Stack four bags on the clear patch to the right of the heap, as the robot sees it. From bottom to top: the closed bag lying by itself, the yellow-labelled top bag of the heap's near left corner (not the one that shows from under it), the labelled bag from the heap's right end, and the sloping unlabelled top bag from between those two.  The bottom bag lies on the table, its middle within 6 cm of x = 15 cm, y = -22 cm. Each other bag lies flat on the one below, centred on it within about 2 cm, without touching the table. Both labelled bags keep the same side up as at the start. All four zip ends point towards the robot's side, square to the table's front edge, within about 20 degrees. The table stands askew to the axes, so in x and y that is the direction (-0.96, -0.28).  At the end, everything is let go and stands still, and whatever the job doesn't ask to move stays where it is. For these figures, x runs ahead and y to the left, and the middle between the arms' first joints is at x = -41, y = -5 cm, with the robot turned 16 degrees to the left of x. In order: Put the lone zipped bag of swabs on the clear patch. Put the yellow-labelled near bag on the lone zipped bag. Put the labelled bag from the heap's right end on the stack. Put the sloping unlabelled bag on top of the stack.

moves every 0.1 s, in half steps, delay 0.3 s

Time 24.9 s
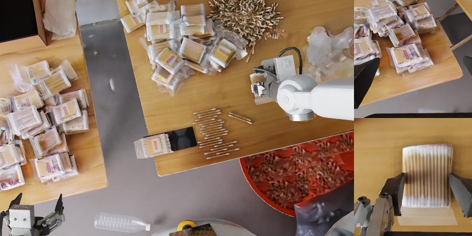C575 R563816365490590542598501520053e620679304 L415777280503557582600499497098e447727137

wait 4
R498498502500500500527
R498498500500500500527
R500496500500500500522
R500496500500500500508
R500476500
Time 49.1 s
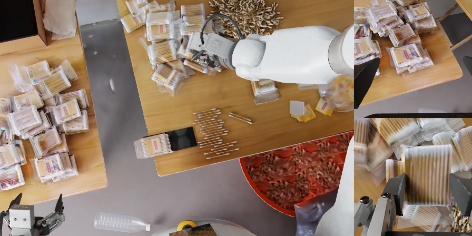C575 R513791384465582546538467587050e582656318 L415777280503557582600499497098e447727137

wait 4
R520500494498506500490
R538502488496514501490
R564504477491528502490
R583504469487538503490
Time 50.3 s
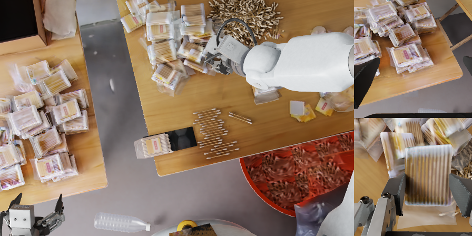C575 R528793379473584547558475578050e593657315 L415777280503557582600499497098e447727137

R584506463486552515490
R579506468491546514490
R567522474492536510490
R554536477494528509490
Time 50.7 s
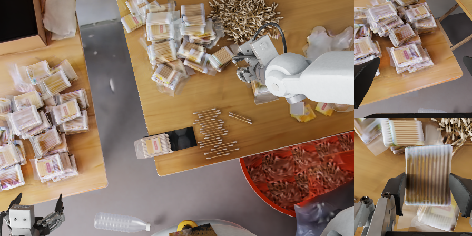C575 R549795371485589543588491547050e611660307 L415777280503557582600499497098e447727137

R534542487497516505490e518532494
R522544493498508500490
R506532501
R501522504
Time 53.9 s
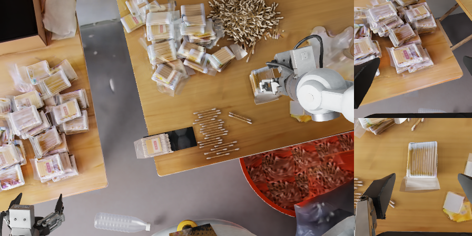C575 R565785357490590542597500524077e633661287 L415777280503557582600499497098e447727137

hold
hold
hold
hold
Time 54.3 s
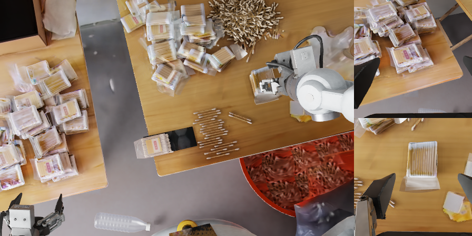C575 R565785357490590542597500524077e633661287 L415777280503557582600499497098e447727137

hold
hold
hold
hold
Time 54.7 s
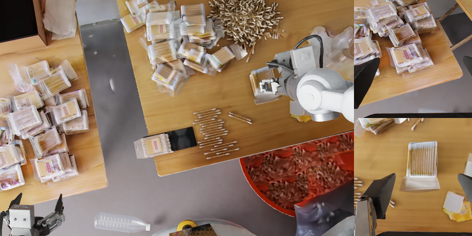C575 R565785357490590542597500524077e633661287 L415777280503557582600499497098e447727137

done
